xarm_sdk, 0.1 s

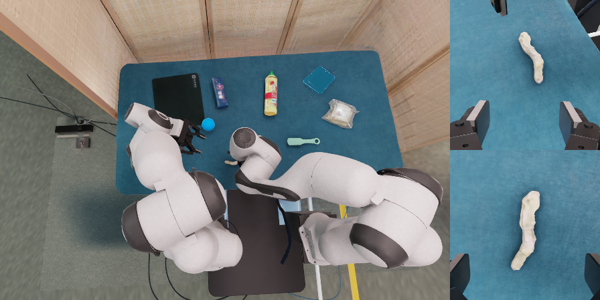R 326 103 126, 1 0 -100, -98 -21 -1, 85. L 387 268 154, -21 -67 -71, -96 29 0, 53. Camera 125 168 1183, 22 -1 -98, -5 -100 0
right.set_servo_cartesian([326.3, 103.1, 126.2, -179.6, 0.0, -78.0])
right.set_gripper_position(849)
left.set_servo_cartesian([386.6, 268.0, 154.3, 179.8, -44.7, -106.9])
left.set_gripper_position(531)

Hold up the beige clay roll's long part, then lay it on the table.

right.set_servo_cartesian([327.9, 115.3, 108.2, -179.8, 0.3, -78.2])
left.set_servo_cartesian([388.6, 269.2, 153.0, 179.7, -45.0, -107.0])
left.set_gripper_position(533)
